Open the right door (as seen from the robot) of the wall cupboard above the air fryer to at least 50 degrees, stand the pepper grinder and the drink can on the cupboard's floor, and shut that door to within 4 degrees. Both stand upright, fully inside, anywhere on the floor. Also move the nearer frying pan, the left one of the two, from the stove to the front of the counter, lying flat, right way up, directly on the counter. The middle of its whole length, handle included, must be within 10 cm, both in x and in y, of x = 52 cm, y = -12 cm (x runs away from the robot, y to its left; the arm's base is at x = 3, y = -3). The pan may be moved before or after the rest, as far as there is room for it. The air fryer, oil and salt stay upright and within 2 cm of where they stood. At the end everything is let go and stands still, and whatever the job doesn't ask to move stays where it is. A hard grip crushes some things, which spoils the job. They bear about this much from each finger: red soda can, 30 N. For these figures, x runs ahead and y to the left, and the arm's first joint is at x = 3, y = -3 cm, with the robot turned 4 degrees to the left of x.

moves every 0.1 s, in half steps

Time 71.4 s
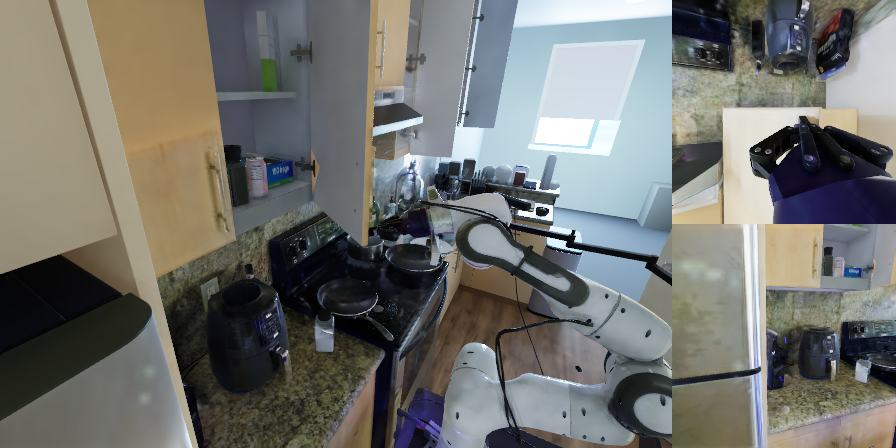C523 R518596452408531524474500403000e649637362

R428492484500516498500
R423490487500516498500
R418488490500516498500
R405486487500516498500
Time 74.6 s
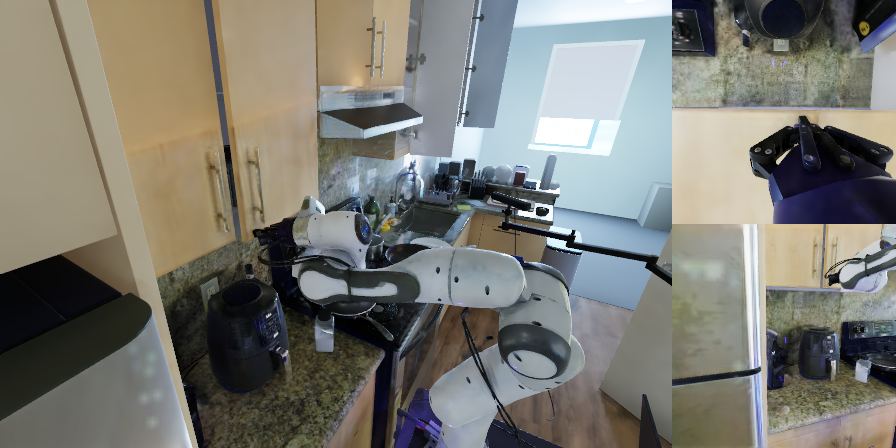C523 R441597456418527551447501415000e588598366

R447484510
R449484510500502502500
R450484507
R456484504
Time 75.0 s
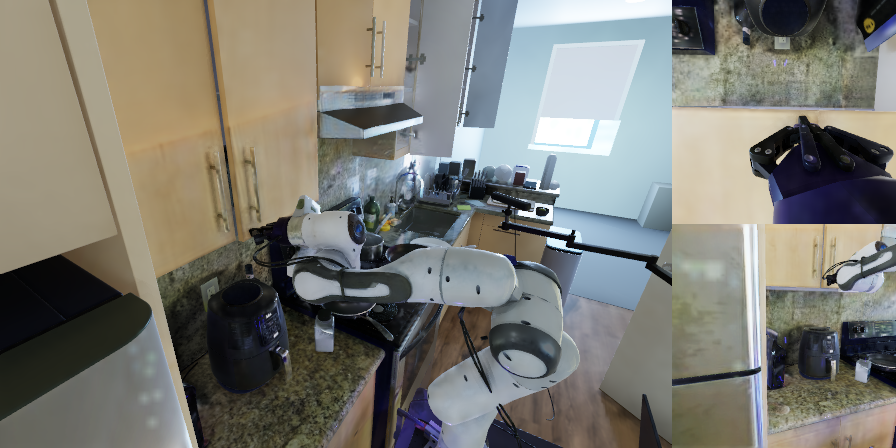C523 R438597457419527552446501416000e585597367

R462484503
R465484500
R467486499
R469486499
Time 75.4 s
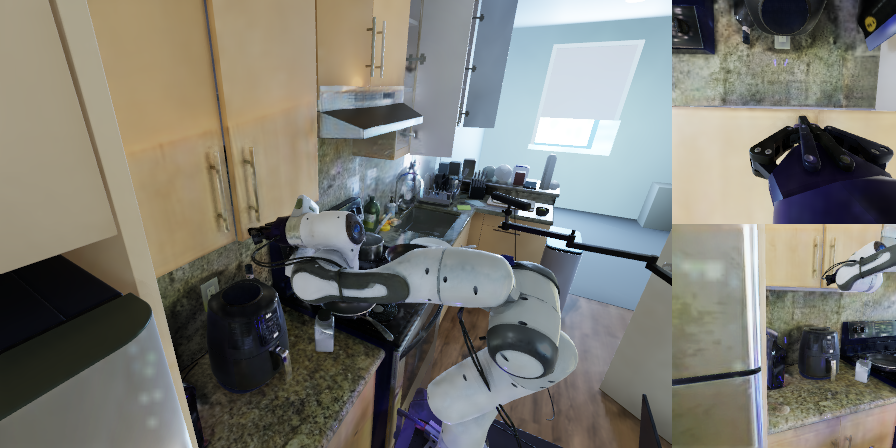C523 R438596457419527553446502416000e583597367

R469486501
R472488502
R478492503
R486496501
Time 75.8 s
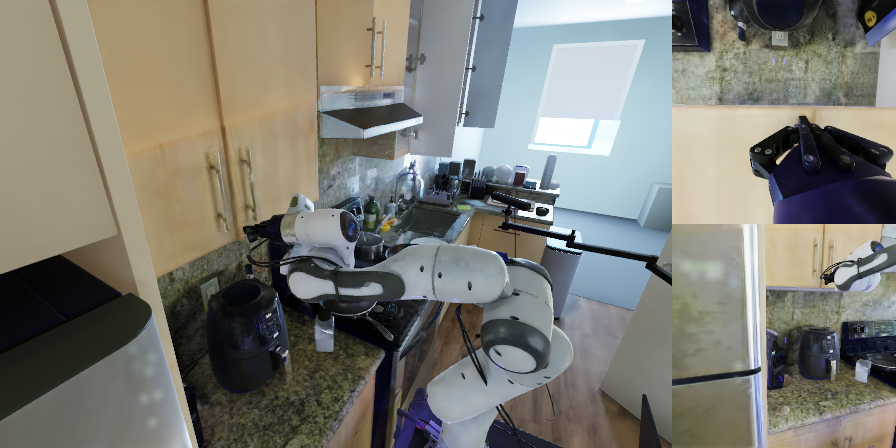C523 R434595457419526552446501416000e582597369

R496498499
hold
R505500497
R507502496
R507502496
R507502496
R507502496
R507502496
R507502496
R507502496
R531504491496502501500
R554508485492506500500
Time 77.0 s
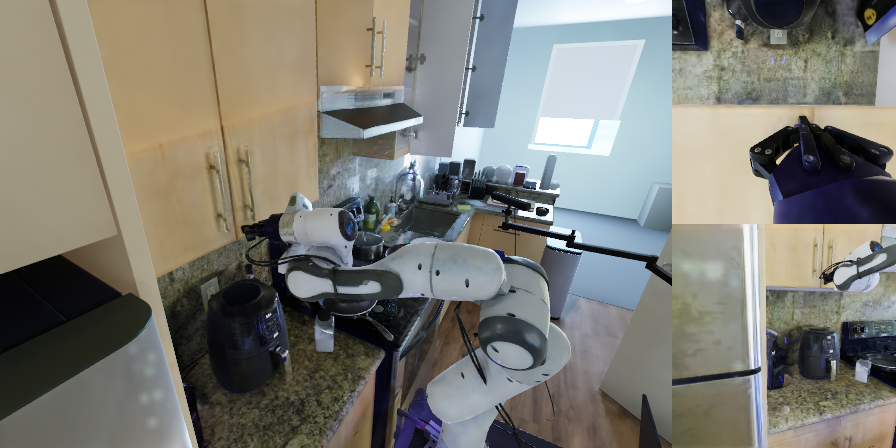C523 R434595457418526552447500415000e582597369

R582514483486510501500
R602520480482512502500
R612524480478514501500
R616534487476514502540
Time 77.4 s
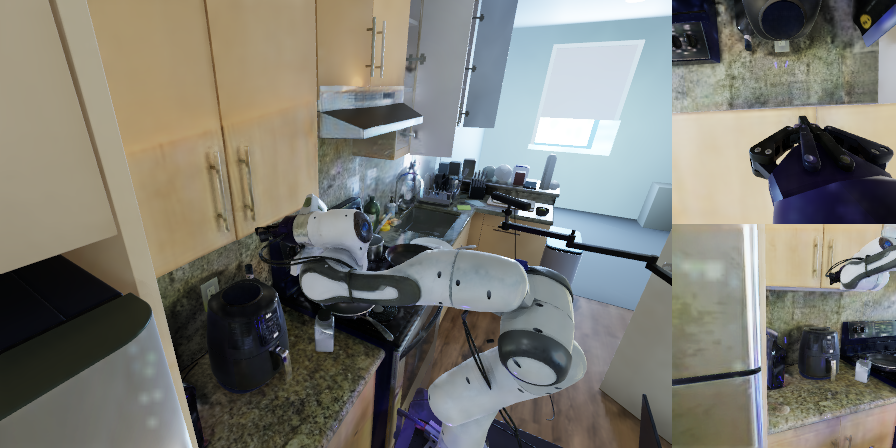C523 R445596456421528554442494419001e589599363

R613542499474516502540
R610548505472516502538
R579542504478512501525
R571546512478510501512
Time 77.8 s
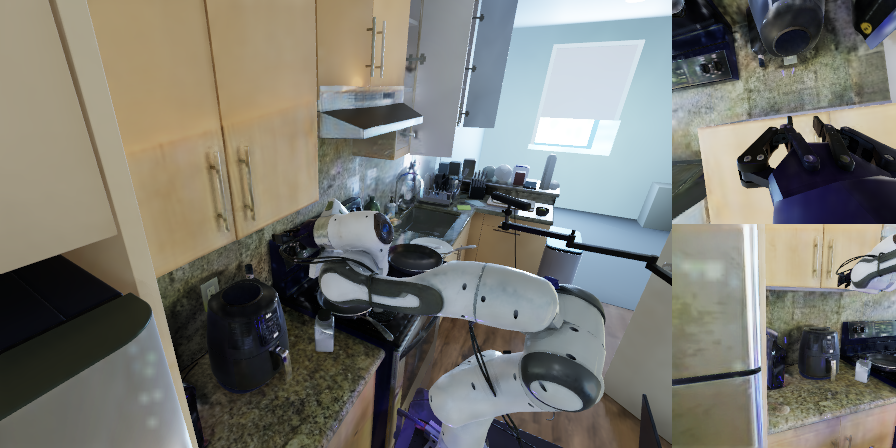C523 R459601458425533558436485425040e596603355

R565552522476510503500
R569560531472512504500
R552548523476508503500
R551550523476508503500
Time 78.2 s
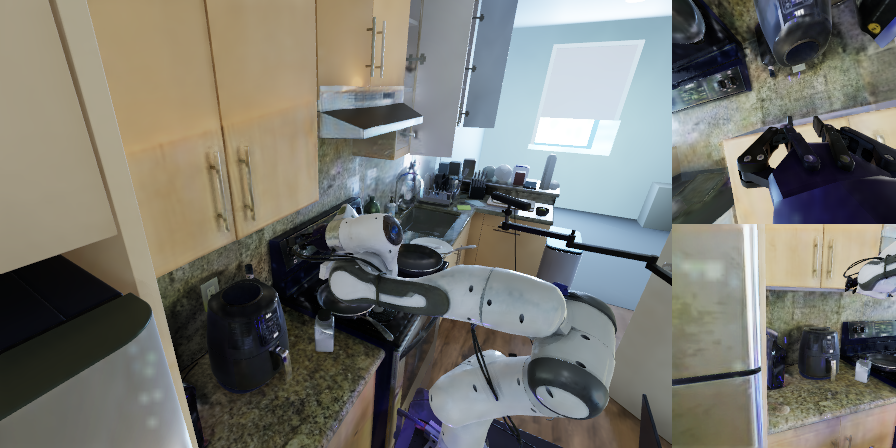C523 R467607463429537559431478431040e599605353

R551550525474508504500
R557558532472510502500
R546546522478508503500
R547548524478508503500
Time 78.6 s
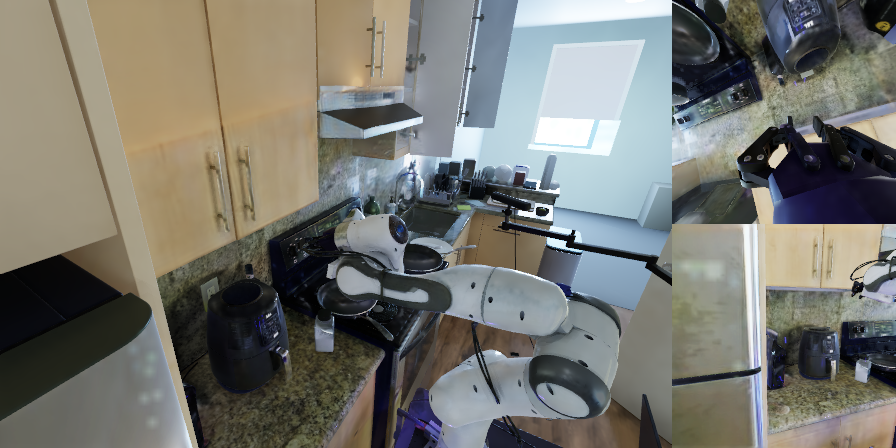C523 R475615470432543560427470439040e600605354

R549550526476508503500
R557558532474510504500
R545544525478508503500
R547544526478510503500
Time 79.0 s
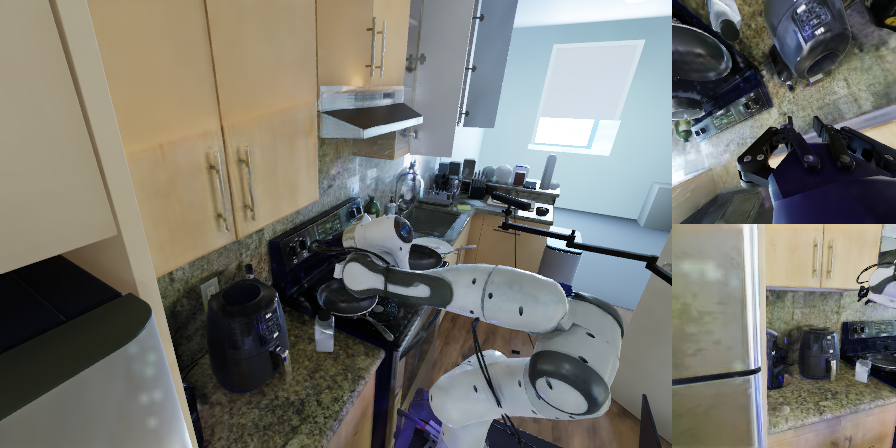C523 R482622476435548559424463446040e601605354

R548546528476510503500
R556554536474512504500
R545542526481508505500
R546544528479508505500
